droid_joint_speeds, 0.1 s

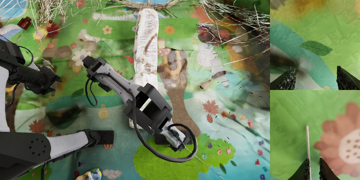R joints 49 134 107 -63 0 -5, 290 130 15, 0 -1 -100, 80 -59 0, 14. L joints 31 98 82 -74 0 -22, 261 371 138, 0 0 -100, 80 -61 0, 52. Camera 145 1 635, 18 -1 -98, 0 -100 1

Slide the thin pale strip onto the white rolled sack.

[0.00, 0.00, 0.00, 0.00, 0.00, 0.00, 0.68, 0.00, 0.00, 0.00, 0.00, 0.00, 0.00, 0.46]
